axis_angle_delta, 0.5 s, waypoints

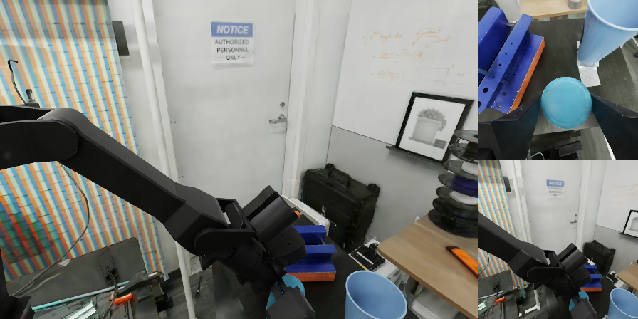R 423 -72 104, 57 -9 -82, -15 -99 1, 59. Camera 214 -290 511, 42 80 -43, 88 -48 -2

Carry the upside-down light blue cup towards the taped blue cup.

position: -0.3 0.3 -2.7; rotation: 0.38 0.85 -0.37 0.2; gripper: 5.4
